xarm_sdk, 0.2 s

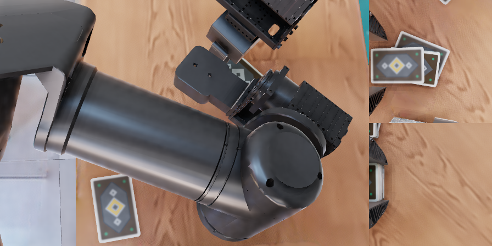R 432 -6 32, 0 0 -100, 72 -70 0, 53. L 283 -10 28, 0 1 -100, 77 -64 0, 69. Camera 150 194 696, 26 -20 -94, -6 -98 19
right.set_servo_cartesian([431.9, -6.3, 32.4, 180.0, -0.3, 45.7])
right.set_gripper_position(477)
left.set_servo_cartesian([283.3, -10.2, 27.5, -179.9, -0.3, 50.2])
left.set_gripper_position(622)

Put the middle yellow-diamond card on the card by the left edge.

right.set_servo_cartesian([432.2, -5.7, 32.8, 180.0, -0.4, 45.7])
right.set_gripper_position(420)
left.set_servo_cartesian([283.7, -17.2, 26.7, -179.8, -0.3, 51.7])
left.set_gripper_position(628)
